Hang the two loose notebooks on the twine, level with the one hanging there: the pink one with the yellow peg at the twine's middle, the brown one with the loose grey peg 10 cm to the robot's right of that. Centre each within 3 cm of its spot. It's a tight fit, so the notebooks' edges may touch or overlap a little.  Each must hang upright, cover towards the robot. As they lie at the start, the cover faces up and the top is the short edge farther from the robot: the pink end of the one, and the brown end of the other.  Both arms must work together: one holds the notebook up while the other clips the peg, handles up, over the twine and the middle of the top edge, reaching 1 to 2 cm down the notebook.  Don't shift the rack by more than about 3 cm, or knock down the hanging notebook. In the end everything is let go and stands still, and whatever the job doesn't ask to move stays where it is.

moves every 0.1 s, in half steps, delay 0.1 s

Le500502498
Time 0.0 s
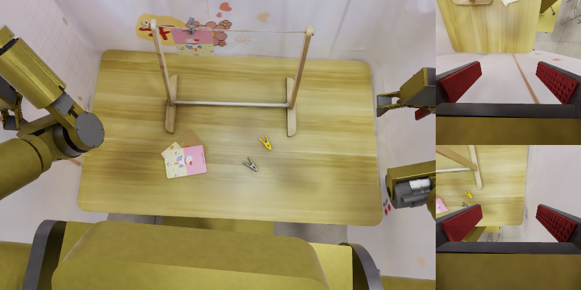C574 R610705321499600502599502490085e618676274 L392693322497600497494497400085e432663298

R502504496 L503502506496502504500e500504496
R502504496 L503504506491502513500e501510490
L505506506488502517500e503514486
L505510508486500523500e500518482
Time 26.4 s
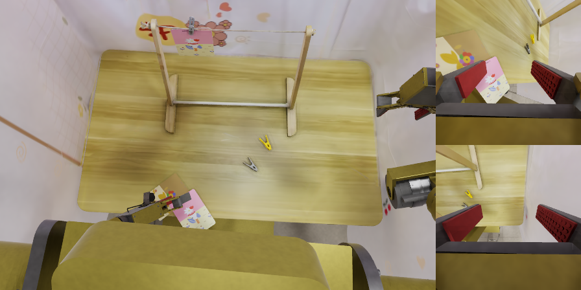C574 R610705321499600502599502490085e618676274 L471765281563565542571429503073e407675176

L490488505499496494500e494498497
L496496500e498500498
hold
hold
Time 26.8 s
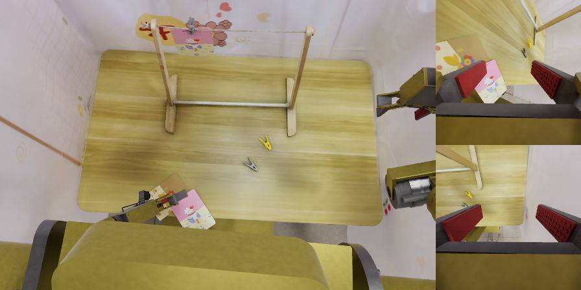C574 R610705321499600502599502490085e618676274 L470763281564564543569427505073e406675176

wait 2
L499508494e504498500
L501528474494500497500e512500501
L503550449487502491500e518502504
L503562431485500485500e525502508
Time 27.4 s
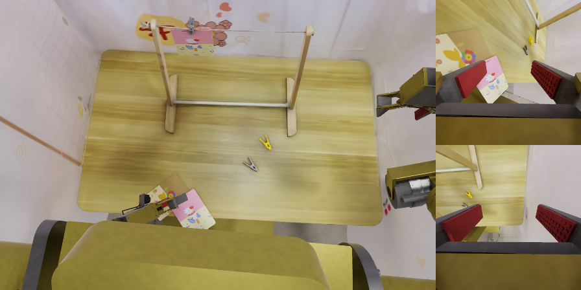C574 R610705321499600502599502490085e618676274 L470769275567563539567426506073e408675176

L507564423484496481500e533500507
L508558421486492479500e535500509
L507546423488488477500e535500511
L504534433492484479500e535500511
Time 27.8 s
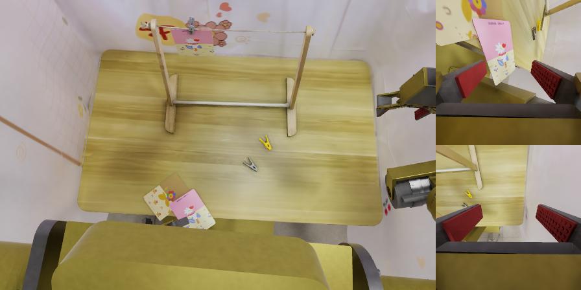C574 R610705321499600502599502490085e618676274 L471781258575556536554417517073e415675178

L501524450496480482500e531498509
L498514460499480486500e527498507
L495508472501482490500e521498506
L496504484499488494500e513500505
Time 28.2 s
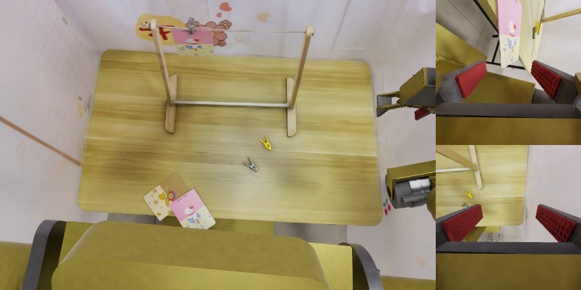C574 R610705321499600502599502490085e618676274 L471784248575547546541412524073e420675179

L499504494e504498502
L500502500
hold
hold
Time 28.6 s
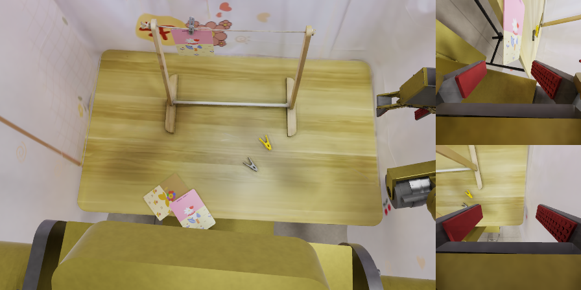C574 R610705321499600502599502490085e618676274 L471785248574547547539412526073e421675180

hold
L502504504500500500488
L507508507500500500488
L509510509500498500474
L509510509500498500485e473504495
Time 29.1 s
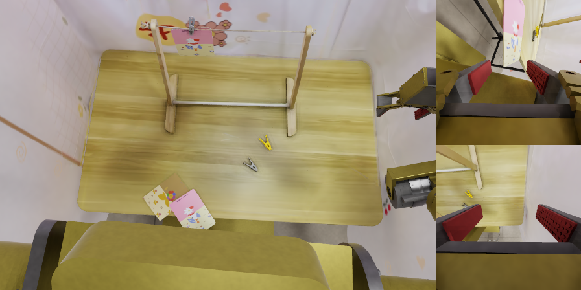C574 R610705321499600502599502490085e618676274 L472786249574547548539412526054e421676181

L511510509500498500473e467506493
L515508505500500500483
L517512510500500500489
L522514516
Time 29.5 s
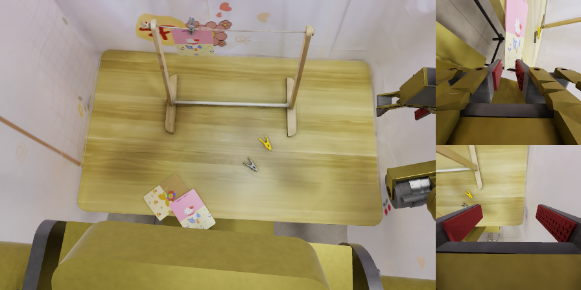C574 R610705321499600502599502490085e618676274 L474788251573547549539412526023e418677181

L524516518e485514514
L526516518e481516512
L517506510
L507500507
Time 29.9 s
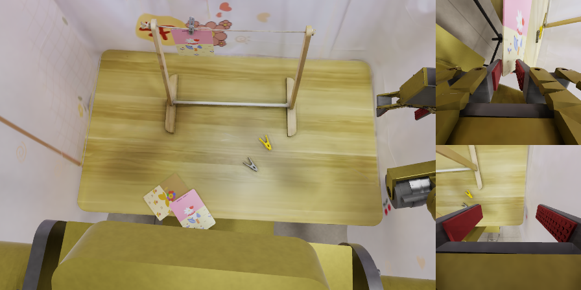C574 R610705321499600502599502490085e618676274 L479791255573547549539412526024e417680184

L504498502500500500493
L502496500500500500493e481498492
L502488500500500500494e474494484
L504478498
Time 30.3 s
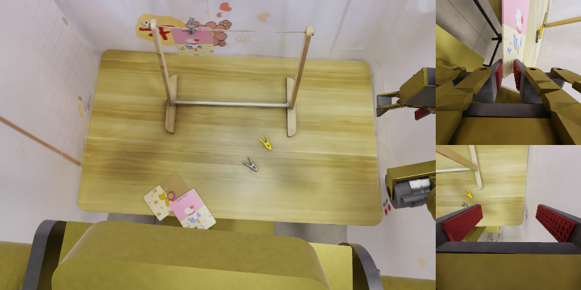C574 R610705321499600502599502490085e618676274 L480790255573547549539412526016e415679183

L502476500500500500493
L502476500500500500493
L504476500500500500495e480486480
L506476501e476488480
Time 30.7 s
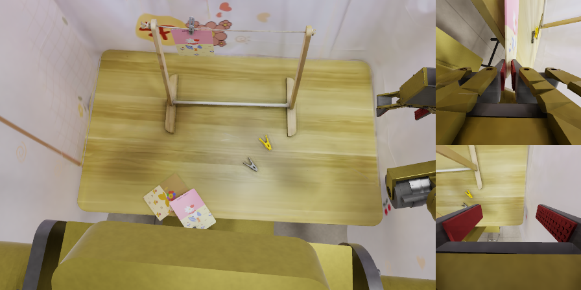C574 R610705321499600502599502490085e618676274 L481785256573547549539412527008e413677179

L506480499500502500492
L504488500500500500492
L502494500
L500496500
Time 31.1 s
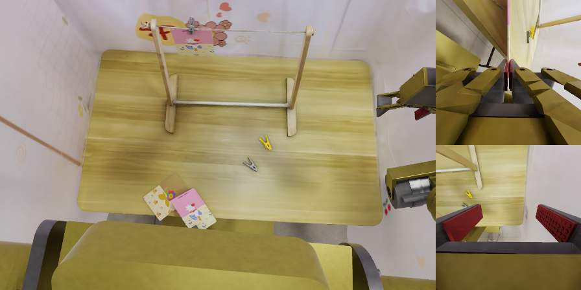C574 R610705321499600502599502490085e618676274 L481781256573547549539412526001e410675177

Le484502498
Le484502500
L504498500
hold
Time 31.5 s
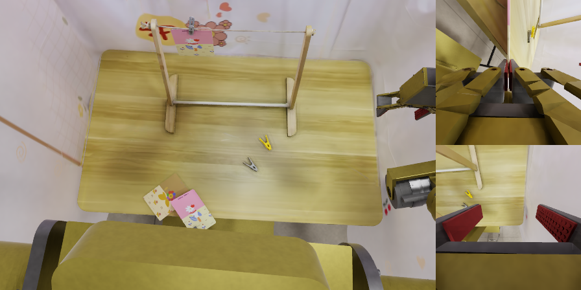C574 R610705321499600502599502490085e618676274 L482781256573547549539412526001e409675177

hold
L501498512504502500499e501506506
L507490552516508502499e509522525
L514478601533516505499e517542549
L520462643547520505499e523558574
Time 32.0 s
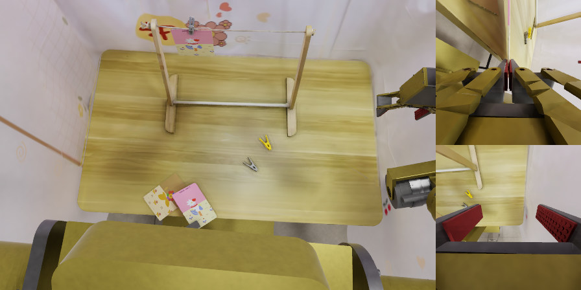C574 R610705321499600502599502490085e618676274 L483779266576542549542410513001e411680183

L527444672557524508499e532564597
L528430688561528512499e538564619
L531412698565530512499e540558639
L533396690567528511499e541544651
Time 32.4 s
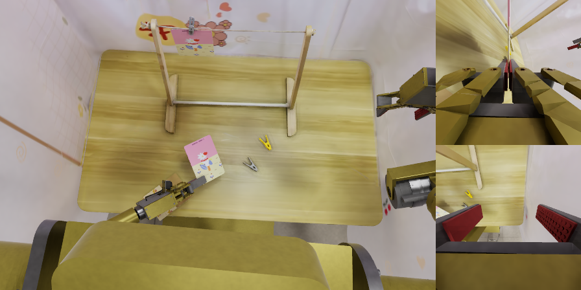C574 R610705321499600502599502490085e618676274 L489765304584525548546420462001e418692207

L533382678565530512499e541528657
L530374664563528512499e540512661
L526370644559526510499e539494651
L523374616549524507499e536480637
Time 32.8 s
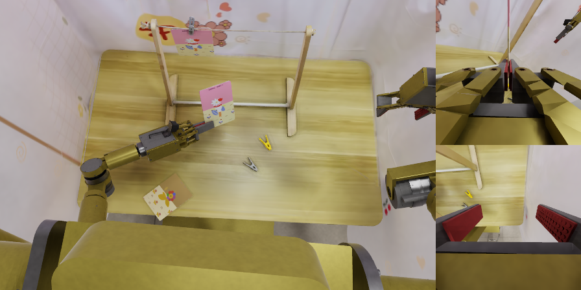C574 R610705321499600502599502490085e618676274 L496740338592513536538452421001e426695238

L521380592543520504499e530472618
L519396570537516504499e525468594
L511422549524512504499e519472568
L507454525514508501499e510484539
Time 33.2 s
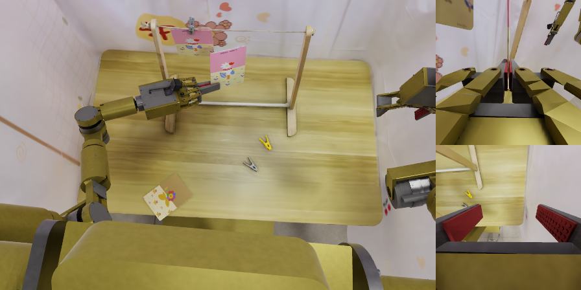C574 R610705321499600502599502490085e618676274 L500719353596508526527476407001e431691258

L503482512506502499499e504494516
L500496504
hold
hold
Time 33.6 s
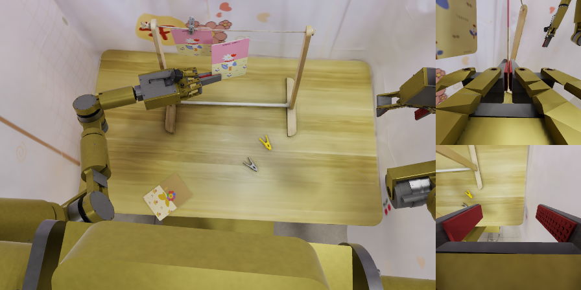C574 R610705321499600502599502490085e617676274 L500716355597507525526479406001e432689262

hold
R494506501500506500490
R488512501500512500490
R474526503500526500493
R464540504500538500500
R448556505498552502493e456530480
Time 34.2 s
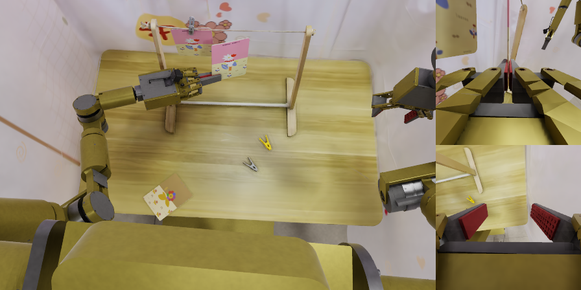C574 R605710321499600503595502470073e611680272 L500716355597507525526479406001e432689262

R434568506498564502492e443534473
R426578507500572500478
R416586506498578500485
R414588504498578502492
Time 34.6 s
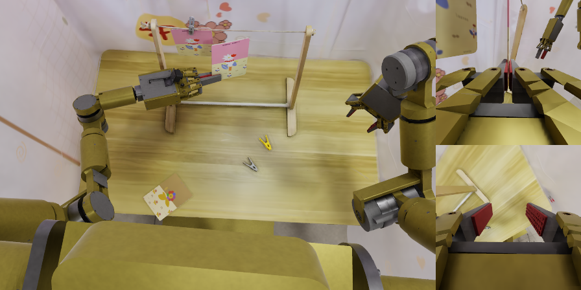C574 R590727324500600502564502423047e597686266 L500716355597507525526479406001e432689262

R414586504498580502500
R416586504498580502500e443516467
R414586506500580502500e457512470
R420586504498578500500
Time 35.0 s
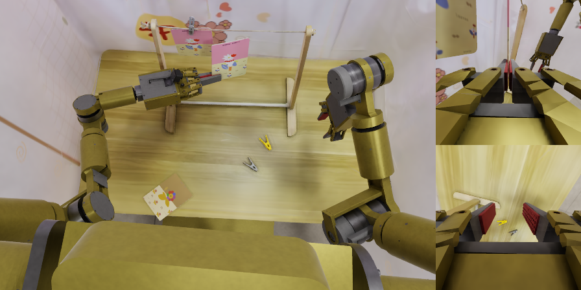C574 R573746326500600502503502400047e582690259 L500716355597507525526479406001e432689262

R418586504498578500500
R414586506498580502500
R416586504498580502500e494498505
R428578507498572500500e507496513
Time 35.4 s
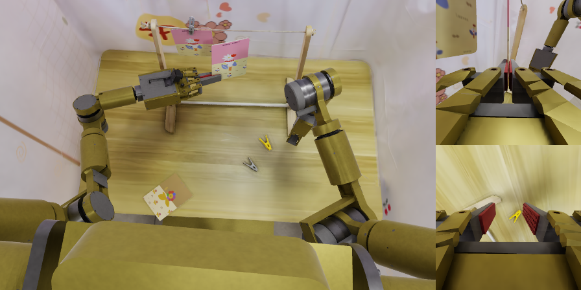C574 R554764328500600502442501418047e572690256 L500716355597507525526479406001e432689262

R434570506500564498500
R450558505500554498500
R460546502498540500500e506488523
R473528507500526500500e512492523
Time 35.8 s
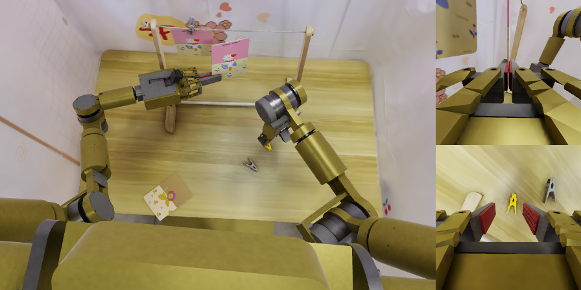C574 R542778329500600500413500450047e572688259 L500716355597507525526479406001e432689262

R486518501500516500500
R494508501500508500500
hold
hold
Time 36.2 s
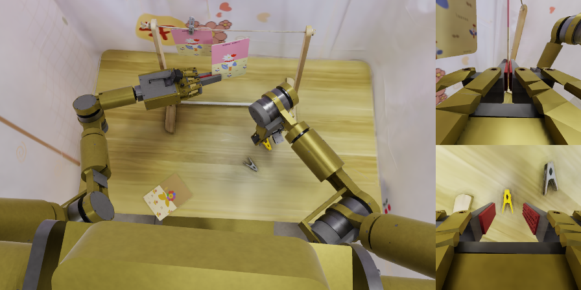C574 R540780330500600500410500456047e573687261 L500716355597507525526479406001e432689262

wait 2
R504506496500498500494
R507514493500498500494
R509520491500496500479
R509522489500496500484e541508508
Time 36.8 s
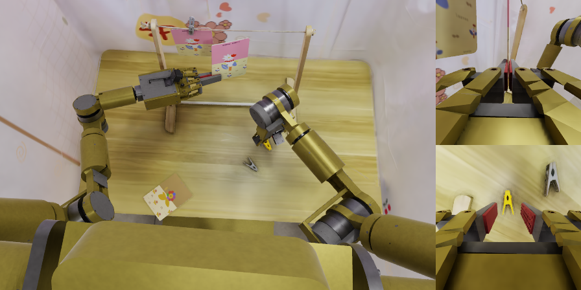C574 R541782329500600501411500454034e575688260 L500716355597507525526479406001e432689262

R509524491500498500491e546504514
R514528495
R504522498
R502516500e520494518
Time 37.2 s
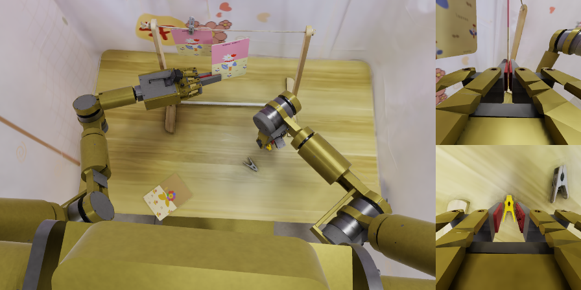C574 R543788327500600501412500453023e580689262 L500716355597507525526479406001e432689262

R502508500500500498495e522494516
R506502501500498498495
hold
hold
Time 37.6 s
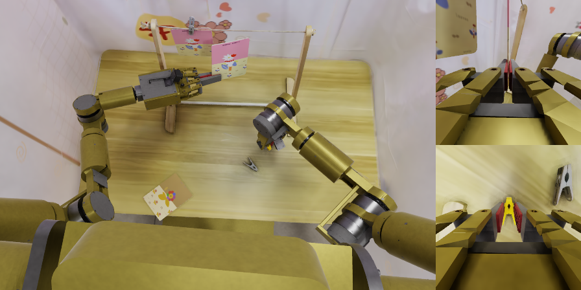C574 R542789327500600500412500453018e582688263 L500716355597507525526479406001e432689262

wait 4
R500496500
R500490500
R500482498500496500500
R500476496500490500500e529498511
R500486496500474500500e538494518
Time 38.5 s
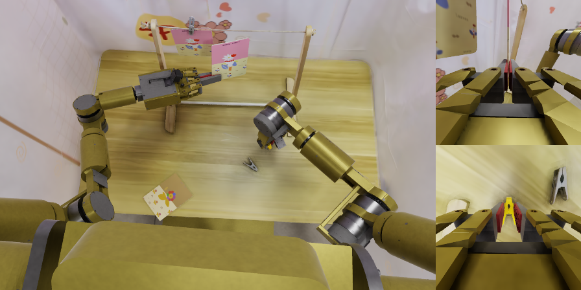C574 R542785326500600500413500450018e584688264 L500716355597507525526479406001e432689262

R506496499502458500500
R503498494500444500500
R503500488500432498500
R503500488502418500500
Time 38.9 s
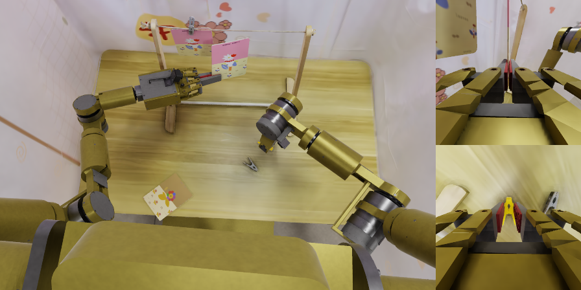C574 R542785325500600500443501418018e591687266 L500716355597507525526479406001e432689262

R504500483500408500500
R506500483500404498500e516504496
R505500485500400500500e509508487
R500502482500402500500
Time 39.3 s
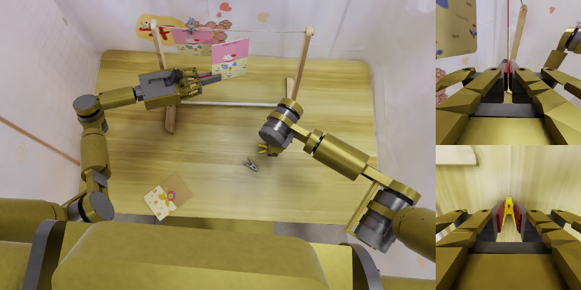C574 R542784322500600501516501401018e596687267 L500716355597507525526479406001e432689262

R502500482500402500500
R502500482500402500500e514504495
R505500485502402500500e507510485
R500502482500412500500
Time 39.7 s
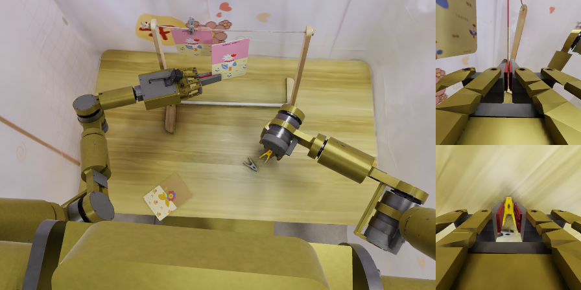C574 R543784318499600502581502442018e599687267 L500716355597507525526479406001e432689262

R503502486500420500500
R503500492500434500500e501506492
R503502492500446498500e490516479
R497504492500462500500
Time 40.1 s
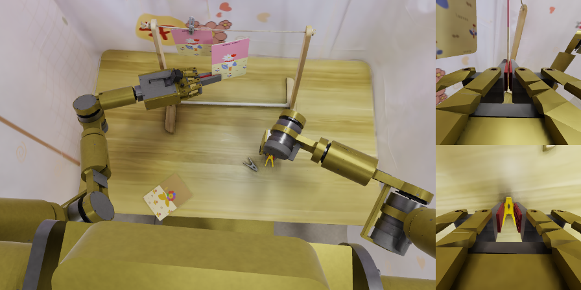C574 R543785315499600501600501492018e601687267 L500716355597507525526479406001e432689262

R498502496500472500500
R502512498500486500500
R502522498e474524464
R502516496e468530457
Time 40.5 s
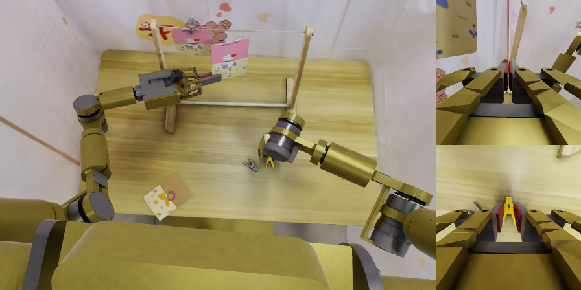C574 R543787316499600502600501505018e600688265 L500716355597507525526479406001e432689262

R493508493
R498504498500500500509
R500502500500500500509e493504493
R500500498500500500507e493504493
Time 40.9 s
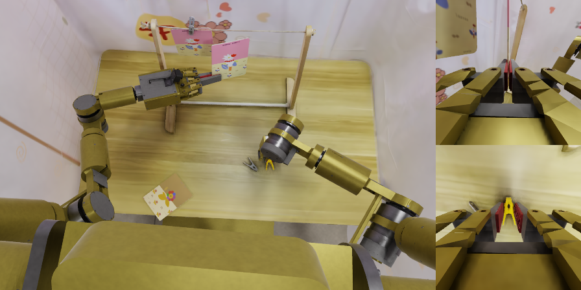C574 R543788315498600501600502504024e597691261 L500716355597507525526479406001e432689262

hold
hold
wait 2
R500500500500500500511
R500500500500500500511
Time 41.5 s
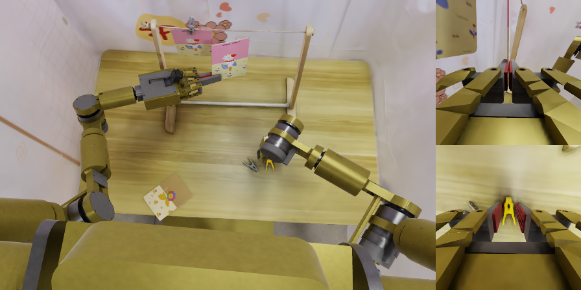C574 R543788314499600501600501504028e597692259 L500716355597507525526479406001e432689262

R500500498506500501508
R502500496514500501500e497528444
R503500490528500501500e505544403
R496500482538502502500
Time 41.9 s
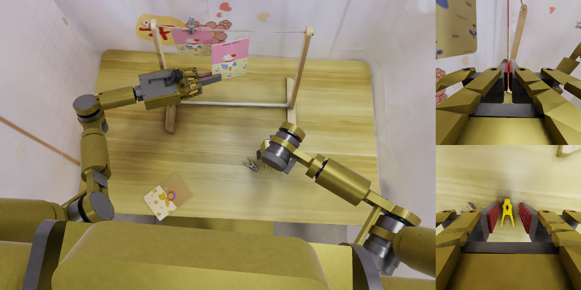C574 R543787315498599514600501504035e599696247 L500716355597507525526479406001e432689262

R498498476551500503500
R503500474560498502500e535528328
R505502465562498502500e518512317
R504502463562500502500
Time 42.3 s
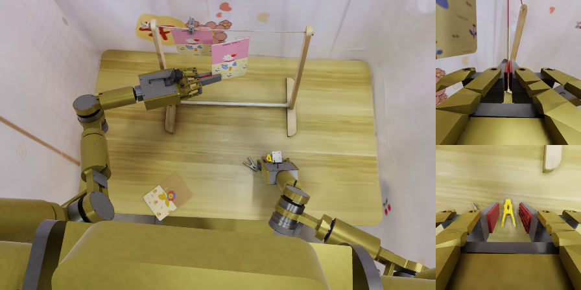C574 R543785312496582557600502504035e605702220 L500716355597507525526479406002e432689262

R503502466552498499500
R501504472540498498500e491492433
R503504486526498499500e481494454
R503502492516500498500
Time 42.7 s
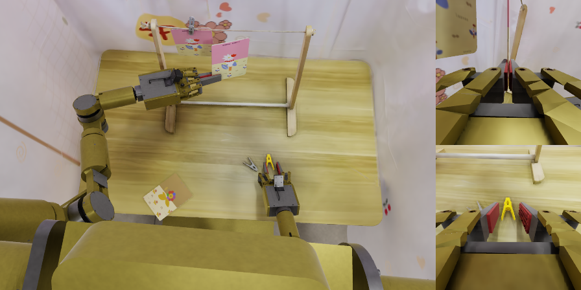C574 R543786307495560580600501505035e606701202 L500716355597507525526479406002e432689262

R502502496508500499500
hold
hold
hold
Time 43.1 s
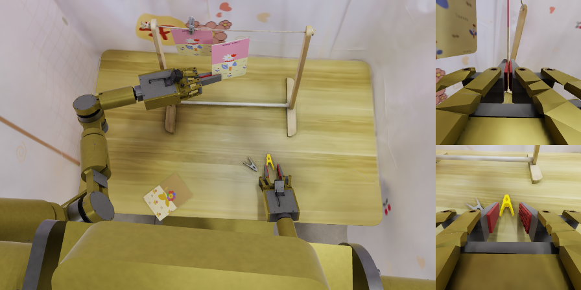C574 R544786307496557582600501504035e605701201 L500716355597507525526479406002e432689262

hold
R497500506500498500500
R493500515500494500500
R493504515
R497508512e481500492
R499504506e483498486
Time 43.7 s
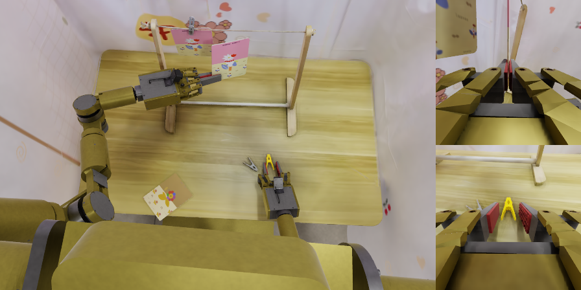C574 R542786310493556582600501508035e605701202 L500716355597507525526479406001e432689262

R500502500
hold
hold
R500502500
R502502498
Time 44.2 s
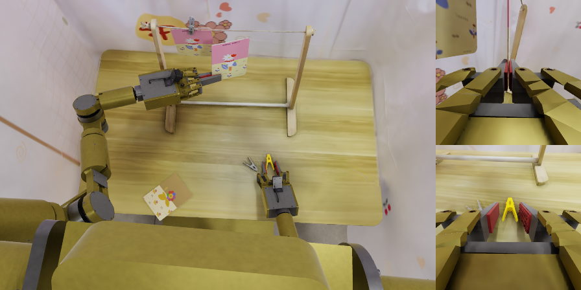C574 R543787310493557582600501507035e603701200 L500716355597507525526479406001e432689262

hold
R500502498
R500504496e489498489
Re489498487
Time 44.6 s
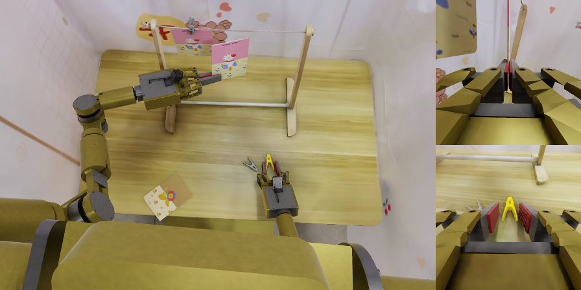C574 R543787310493556582600501508035e603701200 L500716355597507525526479406001e432689262

R502504498
R500504498
hold
R500502498
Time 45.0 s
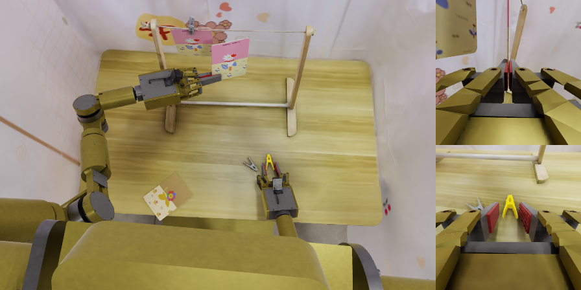C574 R543788309493557582600501507035e602701199 L500716355597507525526479406001e432689262

R500504496
R500504498
R500502498
R502502496
